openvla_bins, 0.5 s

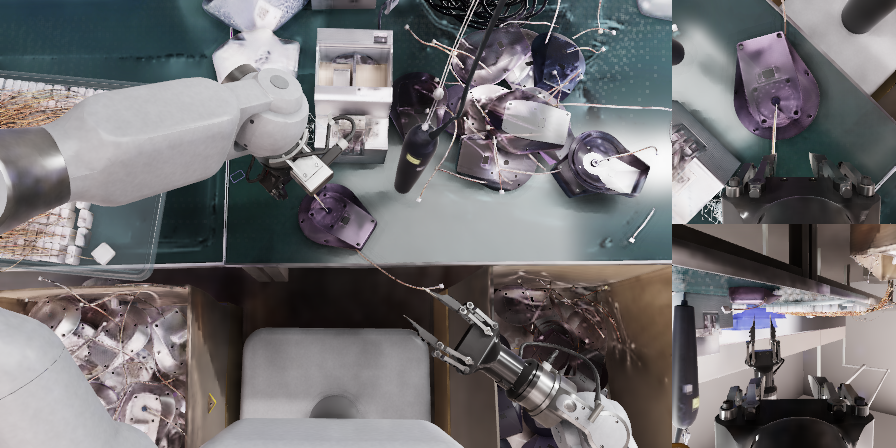R 126 124 822, -81 -57 12, -59 79 -17, 49. L -72 -61 930, 3 24 97, -72 68 -15, 37. Camera 951, 0 -22 -98

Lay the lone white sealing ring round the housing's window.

128 128 128 128 128 128 145 92 108 131 132 130 150 103
